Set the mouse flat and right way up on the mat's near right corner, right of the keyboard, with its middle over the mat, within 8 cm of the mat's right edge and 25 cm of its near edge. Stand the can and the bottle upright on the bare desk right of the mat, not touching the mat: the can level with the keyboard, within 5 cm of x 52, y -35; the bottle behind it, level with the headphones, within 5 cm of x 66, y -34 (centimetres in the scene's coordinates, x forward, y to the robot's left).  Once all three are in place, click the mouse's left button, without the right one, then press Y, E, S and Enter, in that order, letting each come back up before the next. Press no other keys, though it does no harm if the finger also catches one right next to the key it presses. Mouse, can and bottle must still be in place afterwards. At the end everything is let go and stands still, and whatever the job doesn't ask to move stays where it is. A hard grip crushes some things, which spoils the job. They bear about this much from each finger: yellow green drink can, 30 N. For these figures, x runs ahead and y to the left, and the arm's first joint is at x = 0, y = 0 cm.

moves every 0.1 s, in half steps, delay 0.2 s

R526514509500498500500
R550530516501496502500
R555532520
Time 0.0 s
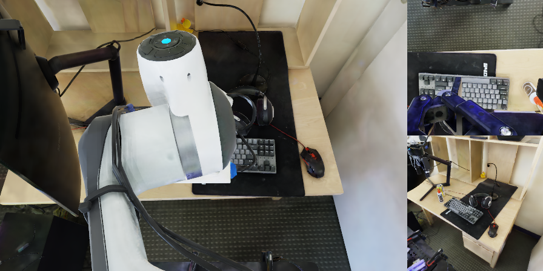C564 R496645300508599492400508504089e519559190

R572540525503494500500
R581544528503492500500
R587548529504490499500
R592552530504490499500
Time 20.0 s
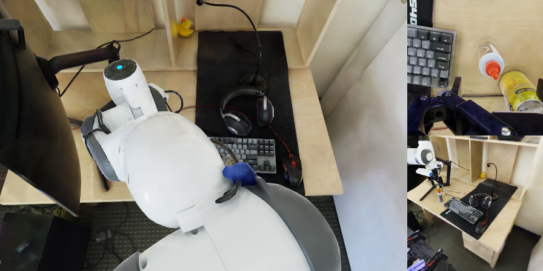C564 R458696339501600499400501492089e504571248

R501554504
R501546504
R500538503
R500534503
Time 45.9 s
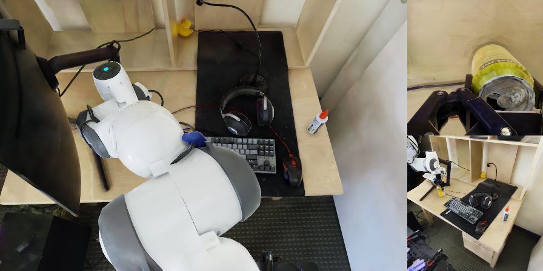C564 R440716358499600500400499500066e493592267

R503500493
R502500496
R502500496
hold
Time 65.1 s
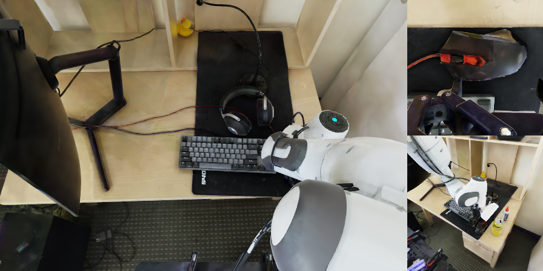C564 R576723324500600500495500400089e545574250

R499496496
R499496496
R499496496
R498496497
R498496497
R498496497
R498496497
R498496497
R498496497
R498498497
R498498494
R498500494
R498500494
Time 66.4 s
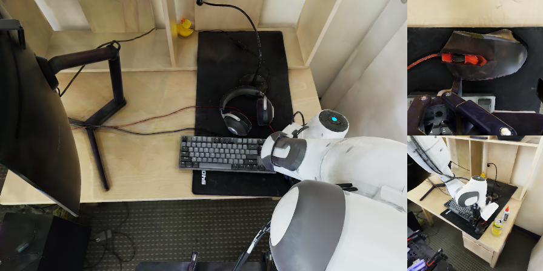C564 R576722324500600500495500400089e544574250

hold
hold
hold
hold
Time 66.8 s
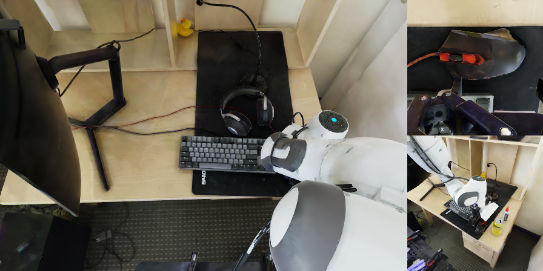C564 R576722324500600500495500400089e544573250

hold
R503512500
R504524502
R505524504
R506532505
R506538508
R507536510
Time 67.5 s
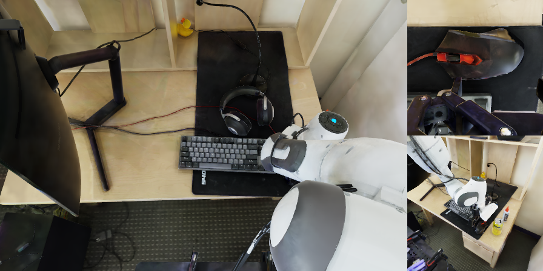C564 R575723323500600499495499400089e544574250

R506536513
R508534514
R507532517
R508532519
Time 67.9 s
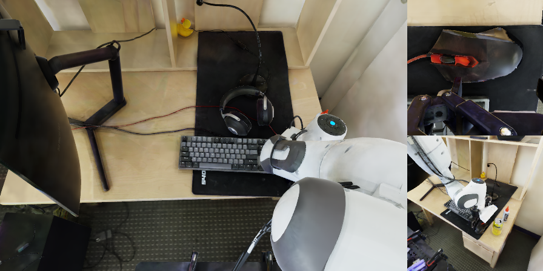C564 R575726322499600498494498400089e545575251

R508532519
R510530518
R510530518
R509530520
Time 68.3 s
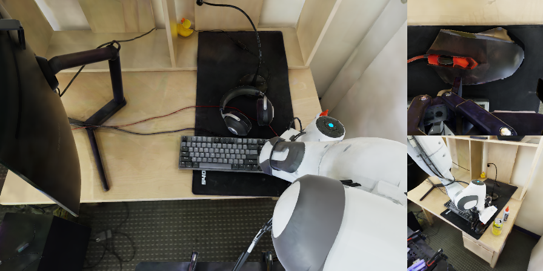C564 R575728322499600498495498400089e546576252

R509526520
R509524520
R509522520
R509522520
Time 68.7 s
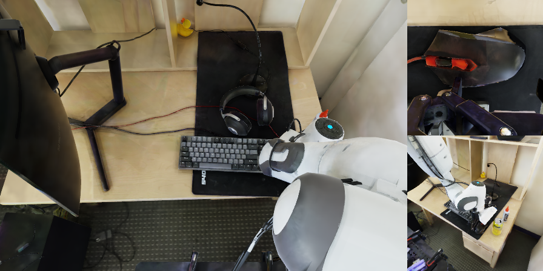C564 R575729322499600498495498400089e546576253

R509522520
R509522520
R507520517
R505516511
R504512502
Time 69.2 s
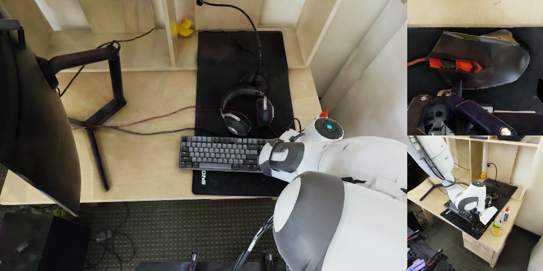C564 R576730323500600500495500400089e546577254

R502510496
R503508493
R501508492
R501482492
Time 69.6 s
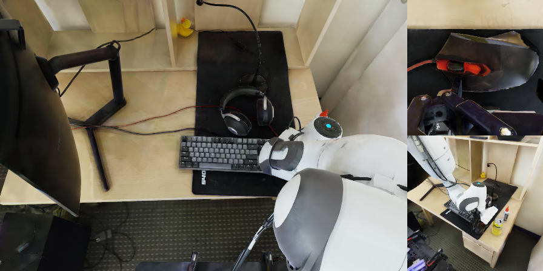C564 R576731325500600500495500400089e547578255

R501458492
R498438494
R494420492
R462424495
R431434495
R406448495
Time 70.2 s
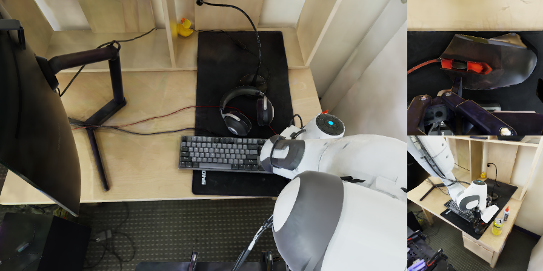C564 R577727326500600501495501400089e546577253

R389462492
R387470489
R393472487
R398474487
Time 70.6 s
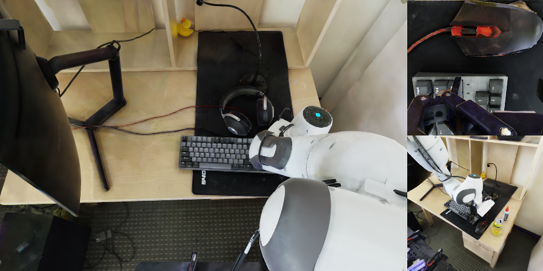C564 R565723329500600501495501400089e541574252

R401472489
R403472490
R402472493
R402474493
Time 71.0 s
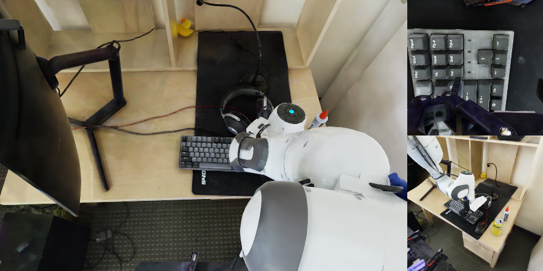C564 R550723330499600499495499400089e536573253

R405474494
R405476494
R405476494
R412476493
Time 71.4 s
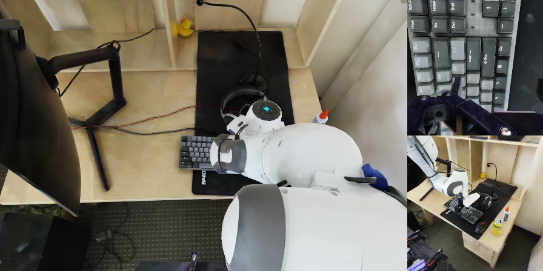C564 R535723332499600499495499400089e532573254

R435478492
R447478494
R457478494
R459480494
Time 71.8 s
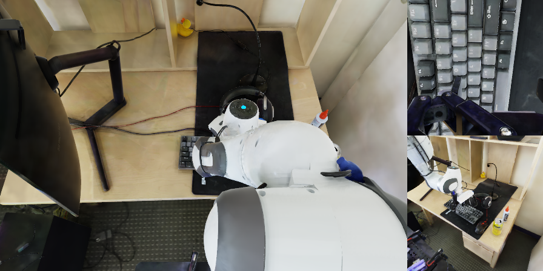C564 R523723333499600499495499400089e528573254

R461480496
R466480497
R470480499
R474480498
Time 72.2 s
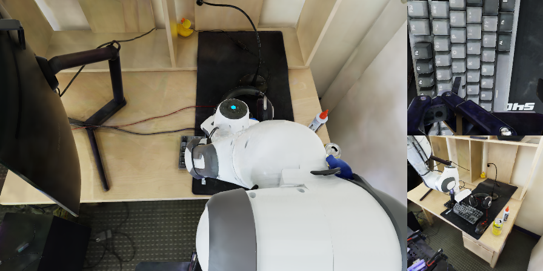C564 R517723333500600499494499400089e526573254

R476480500
R476482500
R476482500
R482484498
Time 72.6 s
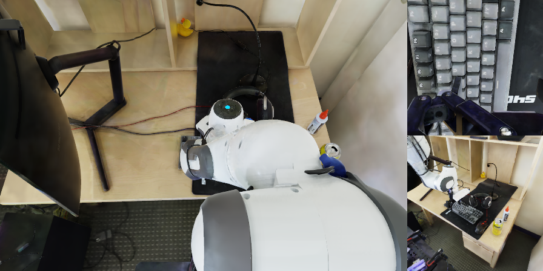C564 R514723333500600499494499400089e525573255

R487484499
R492484499
R493484497
R493484497
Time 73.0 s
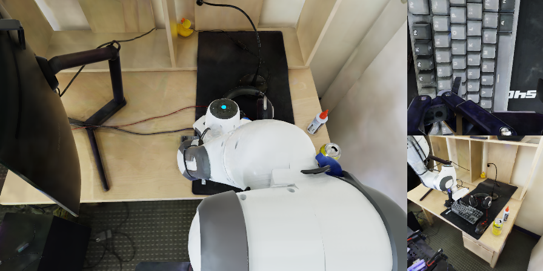C564 R512723333500600500494500400089e524573255

R493484497
R495484496
R499486496
R503488493
R504490492
R504492492
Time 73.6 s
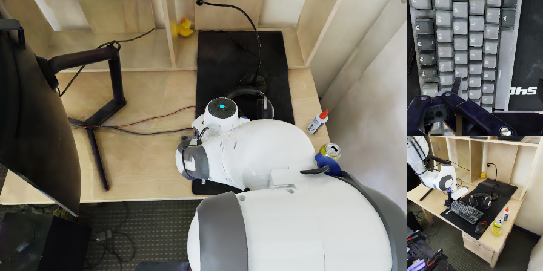C564 R511722334500600500495500400089e524573254

R503496493
R503500493
R501502494
R501502494
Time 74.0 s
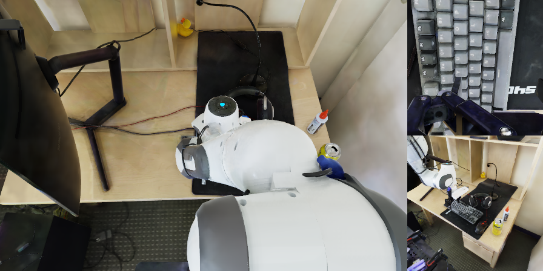C564 R511721333500600500495500400089e524572253

hold
hold
hold
hold
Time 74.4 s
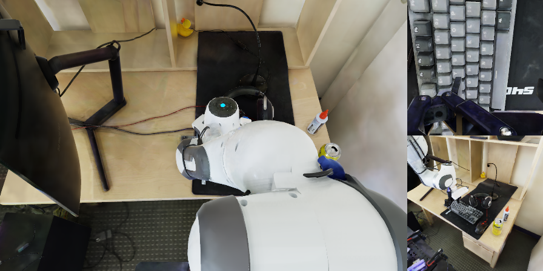C564 R511721333500600499495499400089e524572253

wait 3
R498514501
R497526502503502500500
R498534504
R497540507
R499538508
R500536510
